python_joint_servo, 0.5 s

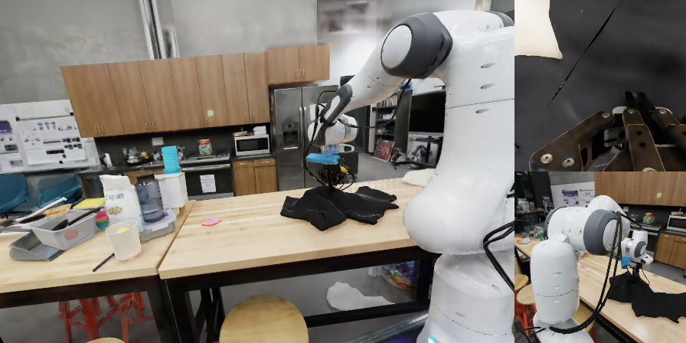R joints -12 4 5 -123 -2 128 58, 546 -75 113, -1 0 -100, 91 42 -1, 9. Camera -216 455 451, 94 -24 -25, -27 -96 -9
arm.servo_j([-0.212, 0.070, 0.080, -2.142, -0.029, 2.233, 1.018])
arm.gripper.move(0.009)

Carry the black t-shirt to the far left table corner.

arm.servo_j([-0.131, 0.155, 0.126, -1.943, -0.020, 2.154, 1.342])
arm.gripper.move(0.000)
